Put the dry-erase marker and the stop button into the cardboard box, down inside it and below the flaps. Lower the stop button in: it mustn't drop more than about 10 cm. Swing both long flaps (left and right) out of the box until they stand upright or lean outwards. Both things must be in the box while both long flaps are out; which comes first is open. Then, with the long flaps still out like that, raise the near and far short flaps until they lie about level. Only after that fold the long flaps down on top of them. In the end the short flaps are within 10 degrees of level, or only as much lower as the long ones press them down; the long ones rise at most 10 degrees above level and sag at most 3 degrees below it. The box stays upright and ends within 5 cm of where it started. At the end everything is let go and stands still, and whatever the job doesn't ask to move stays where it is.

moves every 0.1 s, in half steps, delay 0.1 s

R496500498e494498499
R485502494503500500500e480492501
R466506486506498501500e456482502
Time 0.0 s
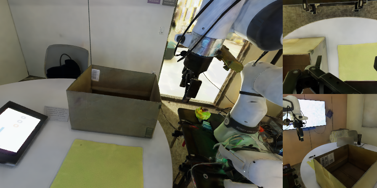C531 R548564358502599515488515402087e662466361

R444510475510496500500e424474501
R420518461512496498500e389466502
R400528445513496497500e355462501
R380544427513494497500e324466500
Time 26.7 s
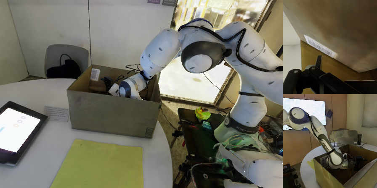C531 R448617456423510564500599485086e553517371

R524438476457496488500
R524434478475500484500
R525432480491504482500
R521430481504508479500
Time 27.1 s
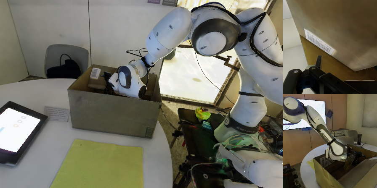C531 R449610450425528559508594466086e558504371

R518426481513512477500
R516416485512518480500
R515406490511522481500
R517392502508528481500
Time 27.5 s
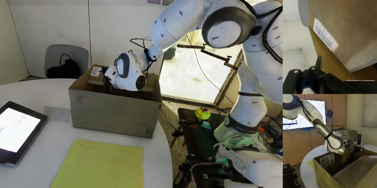C531 R450599444433536565518593467086e562496366

R517380509508532481500
R521366527507536479500
R524358540505538478500
R524360563501534479500
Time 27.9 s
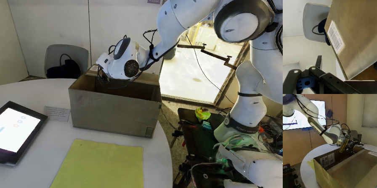C531 R450584443447541574521591464086e567490363

R525362582498530481500
R524376604493526485500
R518388616488522489500
R512412618487520490500
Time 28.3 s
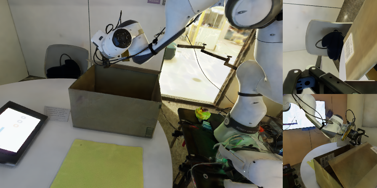C531 R452565452461549578524587458086e573483367

R509434613487518493500
R506452600489516493500
R503470597489516493500
R502480598489516493500
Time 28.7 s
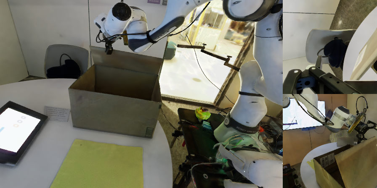C531 R454554468466557575524582448086e576481377

R499488598489516493500
R497500605489516493500
R493510603491516492500
R491520594492516493500
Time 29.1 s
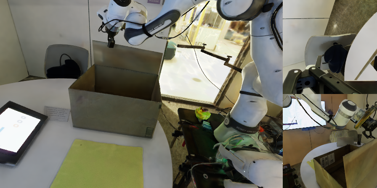C531 R455549482471564571523577440086e575483385

R488524578495514494500
R488528566495512494500
R487532554495512494500
R488532546496510495500
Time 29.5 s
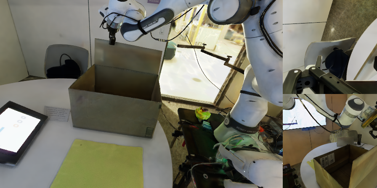C531 R456549490475567570522575437086e574486390

R488532540496510495500
R490532536496510495500
R492532535496510495500
R492532532496508495500
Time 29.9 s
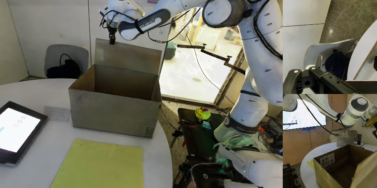C531 R455550495476568569521573435086e572489393

R492532532496508495500
R494530528499508496500
R495530522499508496500
R495528517499508496500
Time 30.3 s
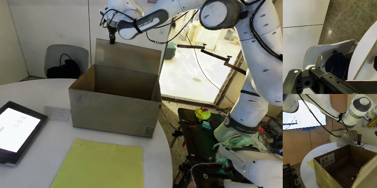C531 R455550498477569568521572434086e571491395

R494528512499506496500
R496528511499506496500
R496528511499506496500
R497528510499506496500
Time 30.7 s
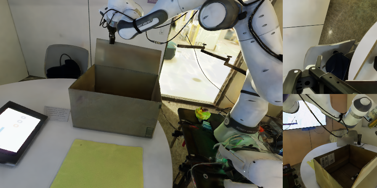C531 R455550498477569568520572434086e571492396

R495526509500506497500
R496518508
R498508507
R499498506
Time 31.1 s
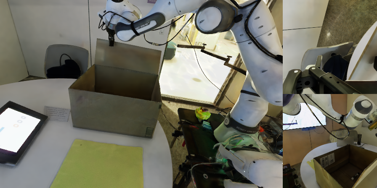C531 R454555499480570568521571433086e569495396

R502492503
R503492500
R504494499
R505498496
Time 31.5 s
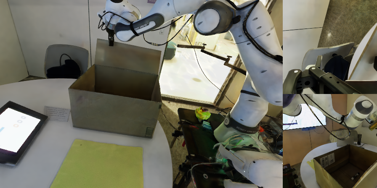C531 R454554500480570569520572433086e568496397

R503500495
R503500495
R503500495
R503500495
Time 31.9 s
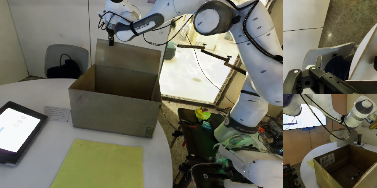C531 R454554500480569569520572433086e568496397

R503502495
R505502496
R505502496
R506502498
R504500499
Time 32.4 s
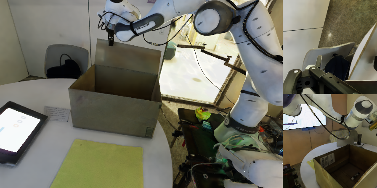C531 R454554500480570569519572433086e568496396

R503498498
R503496498
R502496499
hold
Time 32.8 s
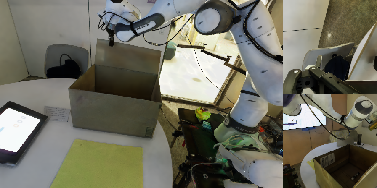C531 R454554499480570569519572433086e569495396

R501500492497502500500
R502502486493504501500
R504504466485510504500
R506506449477516506500
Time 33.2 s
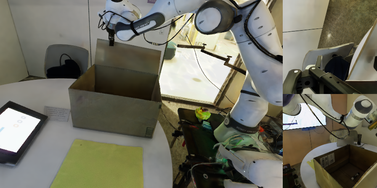C531 R455554499481570569518571432086e569495396

R508508427466522509500
R510506413459526512500
R511506404454528513500
R512506403454528513500
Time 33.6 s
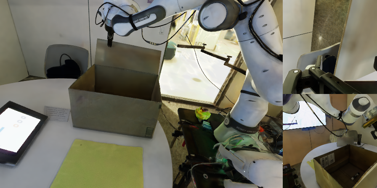C531 R456555487486580558505559419086e570492394

R514508405453528515500
R516510408453530515500
R517510409453530515500
R516508411453530515500
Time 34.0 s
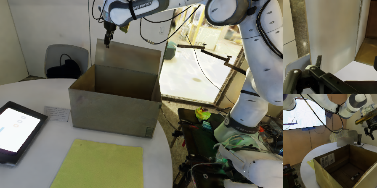C531 R458556473488591541489539409086e573488392

R515508409453530515500
R515506409453532515500
R516506411453532515500
R516504411453532515500
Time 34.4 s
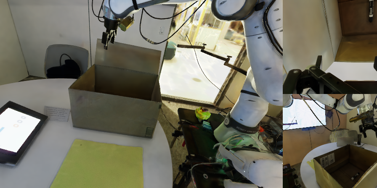C531 R460557458486597522472517405086e577484392

R516502411453532515500
R516502411453532515500
R517502412454530516500
R517502412454530516500
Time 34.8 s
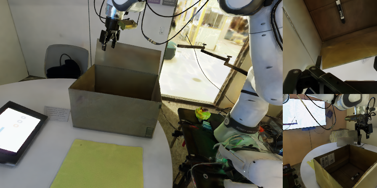C531 R462558444482598502457494410086e581480391

R514506418454530516500
R509510424457530519500
R504520435456528522500
R502528442457526524500
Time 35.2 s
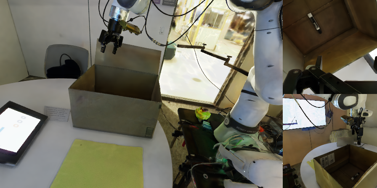C531 R464560432476596484448474419086e585476390

R501538450457524526500
R498546456458520528500
R495556465459516532500
R492562473461514534500
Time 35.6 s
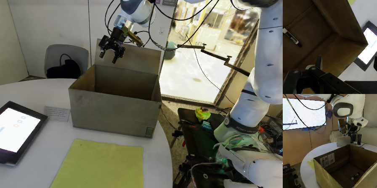C531 R465568420463585464443448437086e589474391

R488570484462512536500
R481576492463512537500
R478558507475510530500
R473562511477508532500
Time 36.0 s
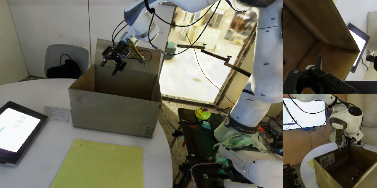C531 R466578414451572451447431451086e589475394

R467566511473508534500
R467550513478508530500
R467562513475508533500
R466566512471510534500
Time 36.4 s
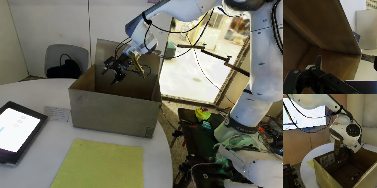C531 R465589411441558444455419463086e586481401

R467548513475508530500
R468558515472508532500
R466562515469510538500
R462544520475510533500
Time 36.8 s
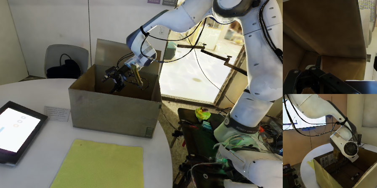C531 R465599406435543437463410477086e583488409

R457556524472510535500
R455562523469512538500
R453548527475512536500
R454560529473514534500
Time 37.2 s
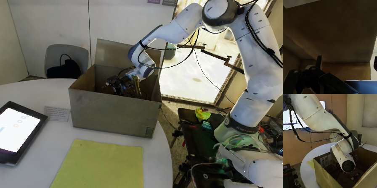C531 R465608403430526433473404491086e580499417

R454568529471516534500
R454572529471516531500
R454580529473516527500
R455578533478516517500
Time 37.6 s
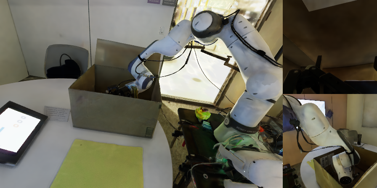C531 R463617400427512432481402503086e577512423

R456574535483516511500
R457562536488514504500
R459554535492514499500
R463536524494512499500
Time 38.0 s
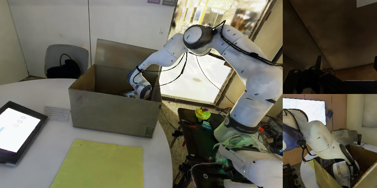C531 R462628398426505433482402513086e575525426

R464522513497510500500
R465510507498510501500
R468506508500510500500
R470506511500512500500
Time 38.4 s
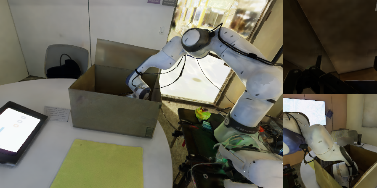C531 R460630394426503433482403515086e574528426

R475508520500512500500
R479506519501512502500
R480506513501510502500
R481504508501510502500
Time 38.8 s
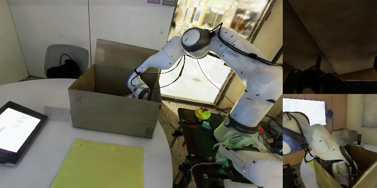C531 R459629393425503433482403516086e573528426

R483502504501510502500
R483502504504510502500
R485504510504510502500
R487506516504510502500
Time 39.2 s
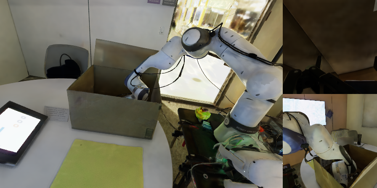C531 R459629391425503434481403517086e573527425

R488506520504508502500
R486506521504508502500
R486506521505508503500
R489506522504508502500
R491506520504506502500
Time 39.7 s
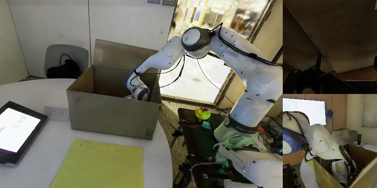C531 R458629391424503435482403516086e573527425

R492504516
R496502514
R496500511
R496500508
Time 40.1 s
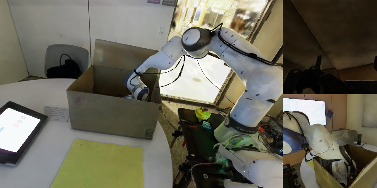C531 R457630392423504436482403515086e573527425

R497500505
hold
hold
hold
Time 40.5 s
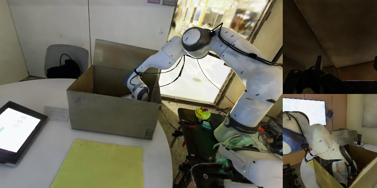C531 R457629393423504437483403515086e573528426

hold
hold
hold
hold
hold
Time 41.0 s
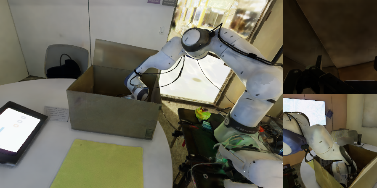C531 R457629393423504437483403515086e573528426

hold
R502498499
R502496499
R499488498
R496482498
R494474499
R493468501
R494464502
R494462502
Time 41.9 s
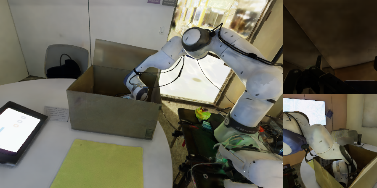C531 R455627393423502437485402516086e573528426

R497464505
R496460508
R498460517
R502462524
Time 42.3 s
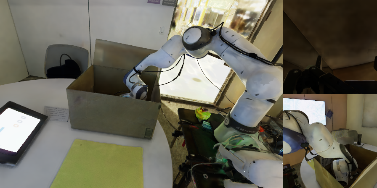C531 R454625394422503437485402514086e574526426

R506464533501498504500
R511464540505498509500
R514464543508496514500
R516466543514496517500
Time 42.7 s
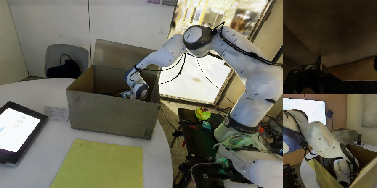C531 R454623399421502438487402514086e575526427

R516486533515494516500
R516502523516494513500
R515526509512494508500
R511542501507494505500
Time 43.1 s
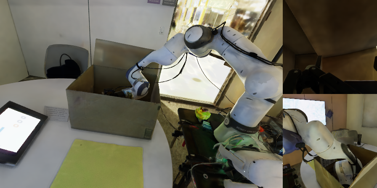C531 R455621405421501438493401508086e577526429

R509538495504494505500
R507540489501494504500
R505536483500494503500
R503526475
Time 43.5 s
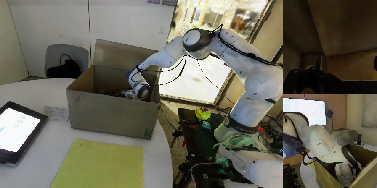C531 R456626405421500438494400507086e577530429

R502516470498494501500
R501506469
R500500477
R499496480498496501500
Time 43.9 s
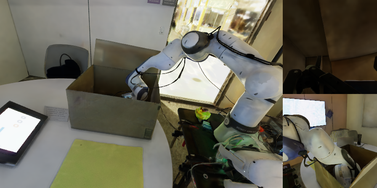C531 R456628401422500437494401508086e576532429

R499496480
R500498477497498500500
R501498476
R504500479
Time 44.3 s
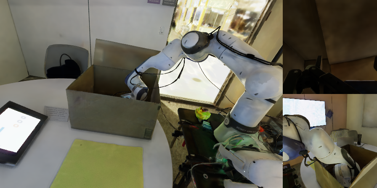C531 R455628400422499437494401509086e575532428

R503500485
R504500489
R505500491
R505500491
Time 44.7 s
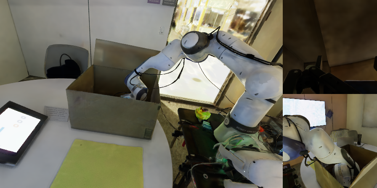C531 R455628398423499437494401509086e575532428

R505500491
R505500493
R503498495
R502498499
R503496500
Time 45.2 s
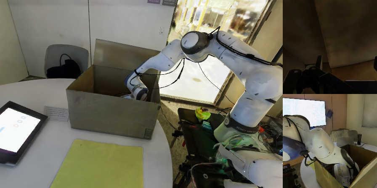C531 R455628397423499437493401510086e575532428

R503496500
R503496500
R503498500
hold
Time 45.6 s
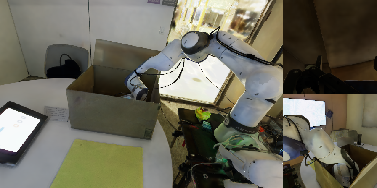C531 R455628397423499437494401510086e575532428

hold
hold
hold
hold
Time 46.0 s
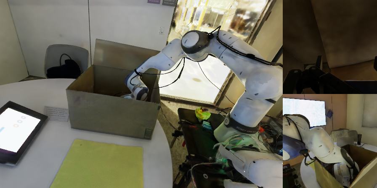C531 R455628397423499437493401509086e575531428

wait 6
R499500498499500498500
R499500496498500497500
R499502486494500492500
R499504480494500489500
R499506480493500488500
R499506480493502485500
R498506481493502485500
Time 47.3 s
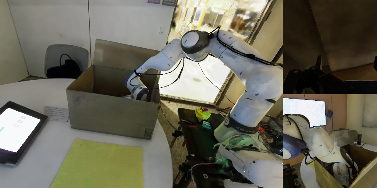C531 R455629394422500437491401511086e574531427

R498504481492502483500
R498504478492502483500
R498502481492500486500
R497500487494500489500
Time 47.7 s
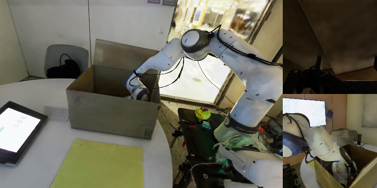C531 R456630392422502437487402513086e573530426

R497498492495500491500
R498498497494502492500
R498498497495502494500
R496498495495502494500
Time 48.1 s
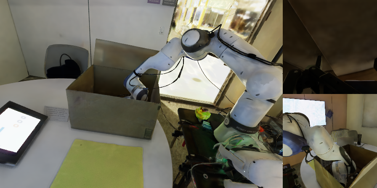C531 R456630391422503437486402513086e573529426

R498496497496500495500
R499496496
R499496496
R502496496
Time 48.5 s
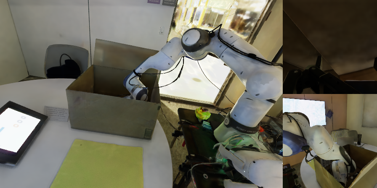C531 R455630391422504438483403515086e573529426

R502498496
hold
hold
hold
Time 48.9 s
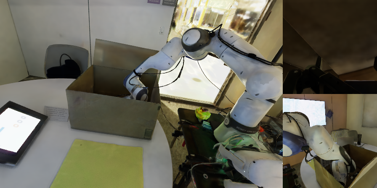C531 R455630391422504438483403515086e574529426

hold
R500498497
R499496498
R497488500
R496482501
R496474501
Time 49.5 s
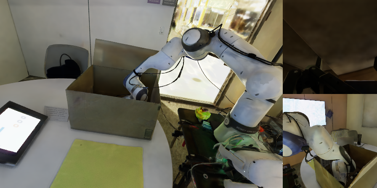C531 R455629391422504438483403515086e574529426

R494470502
R494466502
R494466502
R494458505
